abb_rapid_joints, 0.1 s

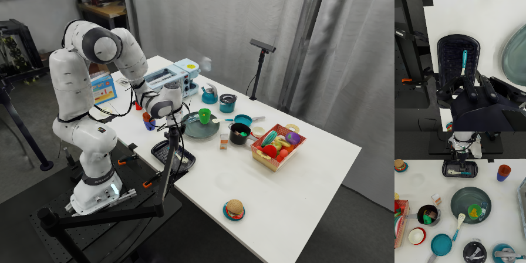R joints 18 7 -21 -155 6 162 80, 406 -38 85, 0 -1 -100, 100 1 0, 30. Camera -199 -748 977, 55 51 -66, 68 -73 0
MoveAbsJ [17.6,7.1,-21.2,-154.7,6.1,162.1,80.3], vmax, fine, tool0;
g_MoveTo 29.9;

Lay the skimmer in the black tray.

MoveAbsJ [18.2,5.7,-22.2,-146.8,-0.3,154.3,76.1], vmax, fine, tool0;
g_MoveTo 29.2;
